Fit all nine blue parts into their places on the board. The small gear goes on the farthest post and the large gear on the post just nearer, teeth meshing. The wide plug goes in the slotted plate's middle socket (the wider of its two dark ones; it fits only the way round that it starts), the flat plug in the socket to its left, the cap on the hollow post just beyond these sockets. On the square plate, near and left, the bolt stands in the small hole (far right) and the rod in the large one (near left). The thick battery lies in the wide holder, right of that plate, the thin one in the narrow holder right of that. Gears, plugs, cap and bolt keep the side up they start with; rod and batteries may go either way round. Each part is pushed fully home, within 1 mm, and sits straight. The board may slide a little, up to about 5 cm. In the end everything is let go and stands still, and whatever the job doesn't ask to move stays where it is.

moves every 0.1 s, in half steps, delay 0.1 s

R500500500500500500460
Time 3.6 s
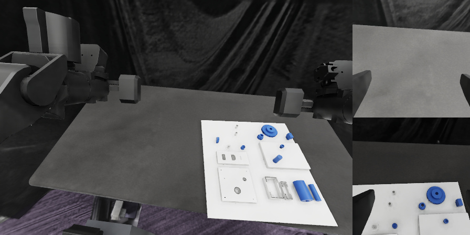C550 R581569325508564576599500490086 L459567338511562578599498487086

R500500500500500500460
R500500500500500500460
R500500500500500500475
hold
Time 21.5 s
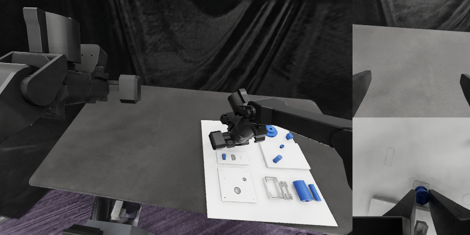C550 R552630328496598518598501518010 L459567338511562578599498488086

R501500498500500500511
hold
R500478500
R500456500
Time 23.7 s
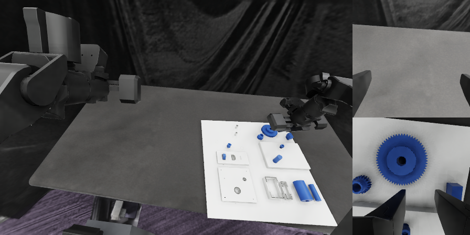C550 R611624339500598517600500502027 L459567338511562578599498488086

R536502495
R504502499
hold
hold
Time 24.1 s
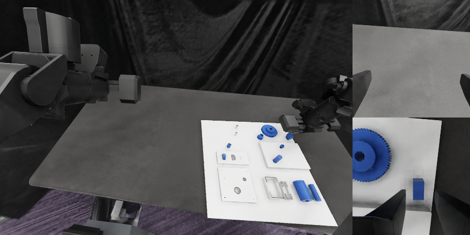C550 R619625338500598517600500501027 L459567338511562578599498488086

hold
hold
R500508500
R502518501
R501526498
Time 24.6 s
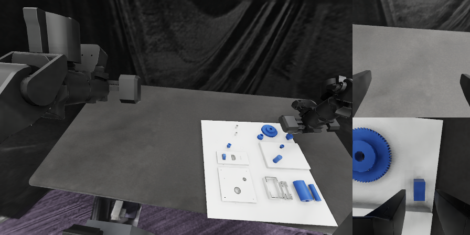C550 R619626338500598518600500501027 L459567338511562578599498488086

R500524500
R500524500
R500520500
R500514500
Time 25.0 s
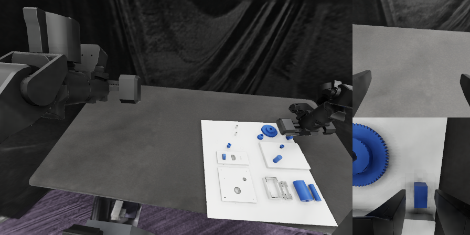C550 R619630338500598518600500501027 L459567338511562578599498488086

R500506500499500502472
R499502498499500502472
R500502500500500500488
R498502499500500500491
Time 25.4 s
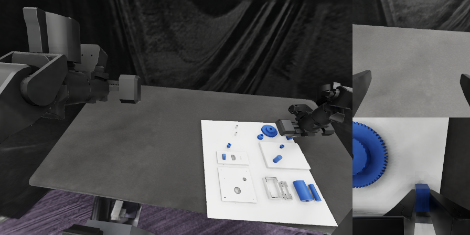C550 R619631338499598518600501501009 L459567338511562578599498488086

R501500498500500500491
R500500500500500500491
R501488498
R499474498
R493464496
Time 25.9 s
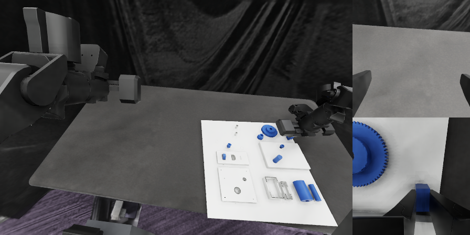C550 R619630338499598518600501501009 L459567338511562578599498488086

R487462494
R488478497
R496492501
hold
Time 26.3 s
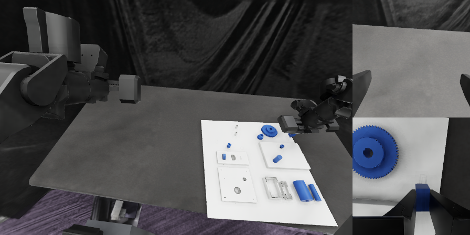C550 R617624337499598518600501501009 L459567338511562578599498488086

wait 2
R489498501
R458500501496502499491
R419502499494504498491
R384502494492504498491
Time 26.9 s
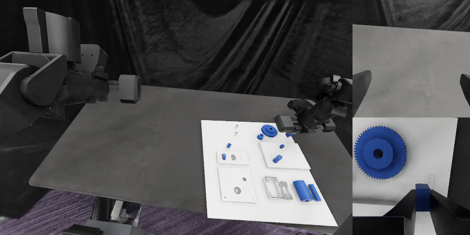C550 R612624337500599516600500500009 L459567338511562578599498488086

R360502482493504496491
R350502467493504494491
R349506452496504493491
R359508438496506491491
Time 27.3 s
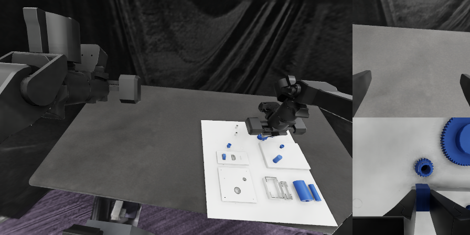C550 R584625333504599511600496498009 L459567338511562578599498488086

R376508430498506491491
R395508429500504492491
R420508435502504492491
R443508450503504495491
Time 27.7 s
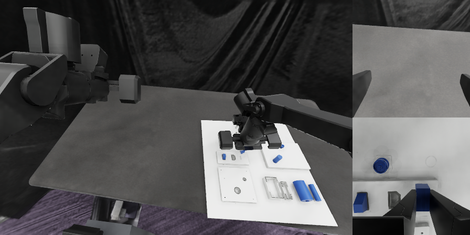C550 R560626319511599510599489495009 L459567338511562578599498488086

R469504469
R489502487
hold
hold
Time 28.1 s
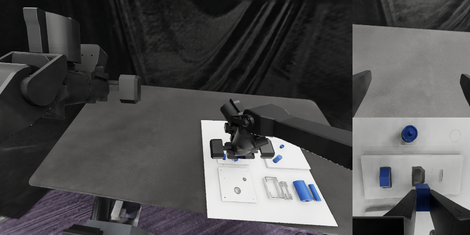C550 R554627313513598511599487493009 L459567338511562578599498488086

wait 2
R500502506
R501508513
R502506509
R502506509
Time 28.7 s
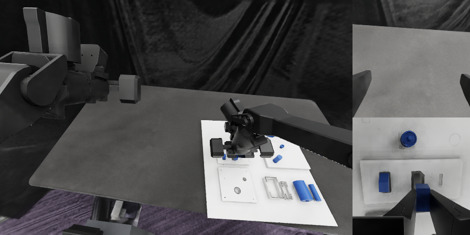C550 R554627315513598512599487493009 L459567338511562578599498488086

R501508511
R500508508
R499508502
R500508500
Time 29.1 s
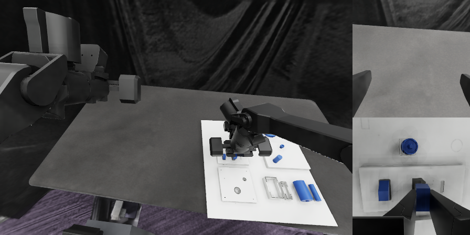C550 R554629316513598512599487493009 L459567338511562578599498488086

R498508501
R493504502
R491502502
R491502502
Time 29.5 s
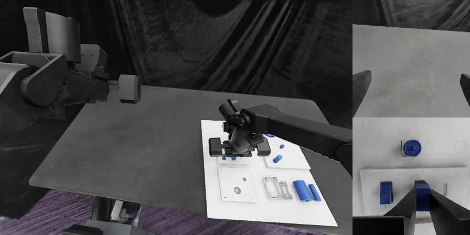C550 R554630317514598512599487493009 L459567338511562578599498488086

R493500502
R496502501501500502491
R498502501502498507491
R500504500505498512491
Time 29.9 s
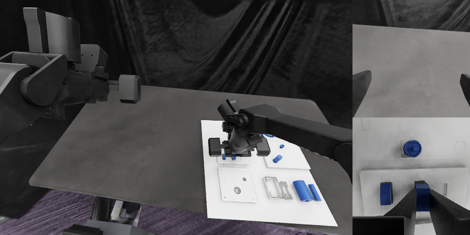C550 R554630317514598512599487493008 L459567338511562578599498488086

R502504499507498514492
R501504498506500510492
R500504500504500509492
R502504499503500511492
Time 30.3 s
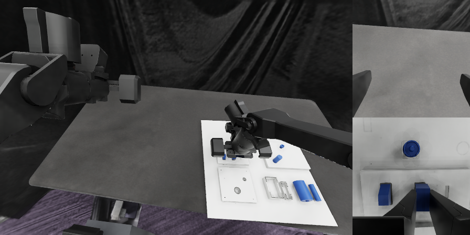C550 R554631317507599516600495493008 L459567338511562578599498488086

R502504499503498511492
R503506497502498507492
R503508497
R502506499
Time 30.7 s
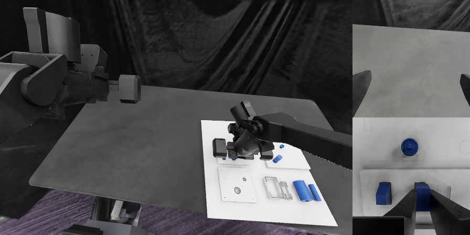C550 R555632316500598518600501493008 L459567338511562578599498488086

hold
hold
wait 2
R500500500500500500514
R500500500500500500511
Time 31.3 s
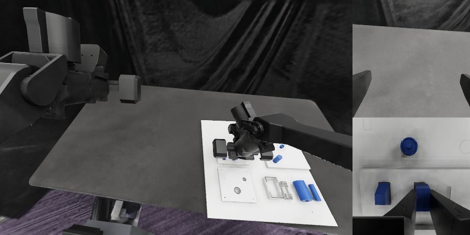C550 R555632316500598518600501493009 L459567338511562578599498488086

R500500500500500500510
hold
R500478500
R500460500
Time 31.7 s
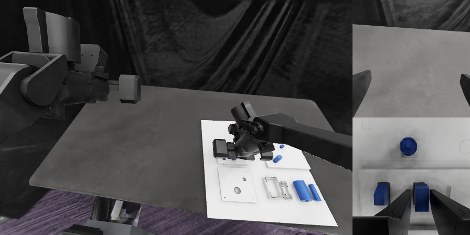C550 R555632316500598518600501493018 L459567338511562578599498488086

R503460503502500501528
R507472506502500501528
R505486503500500500515
R504494501
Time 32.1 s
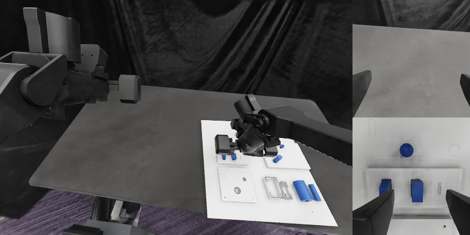C550 R556625317500598518600501493048 L459567338511562578599498488086

hold
hold
hold
R505498512
R528494536500506500500
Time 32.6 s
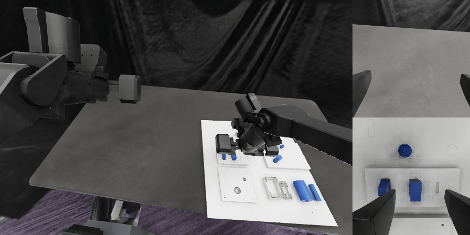C550 R556625317500598518600501493047 L459567338511562578599498488086

R557490567500512500500
R589490587500514500500
R615492599502516499500
R637498594501518498500
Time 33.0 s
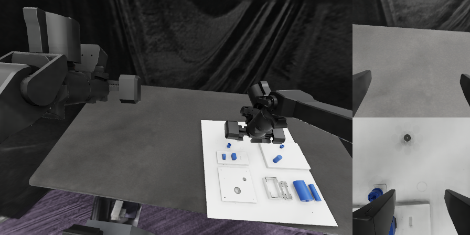C550 R569624331501598518599501486047 L459567338511562578599498488086

R646504580501518498500
R639508560500516500500
R616512539500512500500
R573508519500508500500
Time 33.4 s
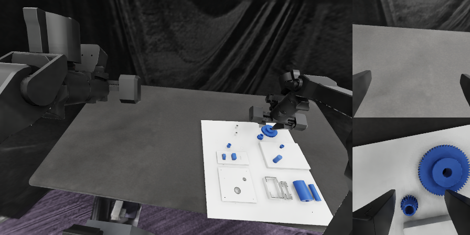C550 R597625345504598517597500474047 L459567338511562578599498488086

R529504508
R503500503
hold
hold
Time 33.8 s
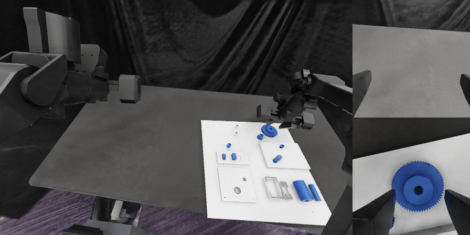C550 R603626347505598517596500472047 L459567338511562578599498488086

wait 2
R500510500
R500520500
R500514500
R500514500
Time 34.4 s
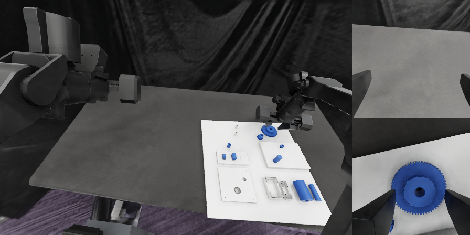C550 R603629347505598517596500472047 L459567338511562578599498488086

R500514500
R500516500
R500510500500500500460
R500504500500500500460
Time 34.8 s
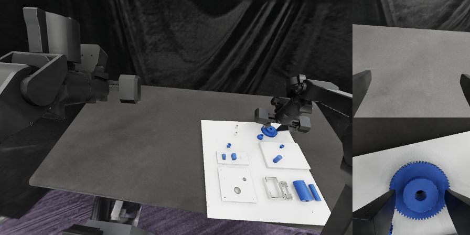C550 R603631347505598517596500472039 L459567338511562578599498488086

R500500500500500500468
R502498501500500500472
R500500500500500500472
R500500500500500500472
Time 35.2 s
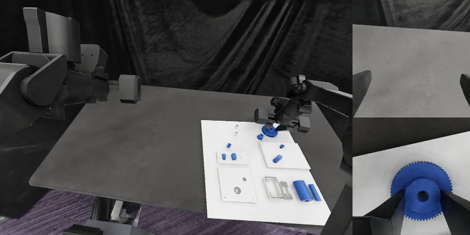C550 R603631347504598517596500472029 L459567338511562578599498488086

R500486500
R500472500
R492462500
R486462496
R486478496
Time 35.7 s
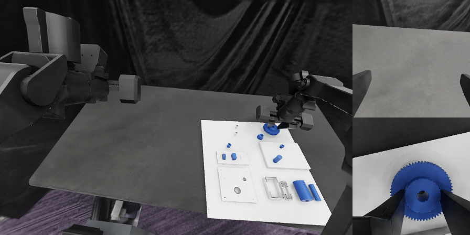C550 R602626347504598517596501472029 L459567338511562578599498488086

R496490499
hold
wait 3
R477498502500494500490
R420498498500480500490
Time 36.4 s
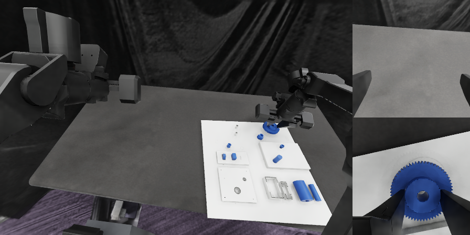C550 R600625347504598517596501473029 L459567338511562578599498488086

R357498487500464500490
R328498471500456500490
R343498461500458500490
R395500466500470500490
